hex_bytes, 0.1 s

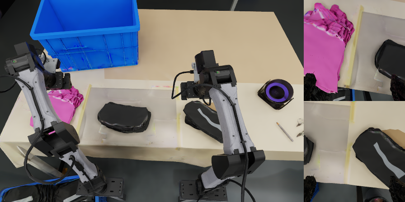R 178 633 421, -4 93 36, 100 2 5, 92. L -397 629 461, -3 93 37, 99 -1 10, 92. Camera 914, 0 85 52, 100 0 0

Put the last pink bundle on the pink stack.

8047FB7FF80780B7FB04580080380680080080005E
